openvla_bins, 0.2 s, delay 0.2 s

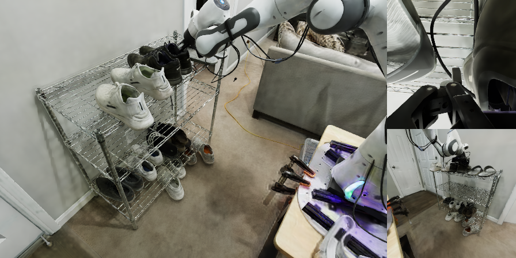R -72 -384 1033, -51 20 84, -61 60 -51, 40. Camera 661, 4 -71 -70

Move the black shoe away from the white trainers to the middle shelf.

128 128 128 128 128 128 0
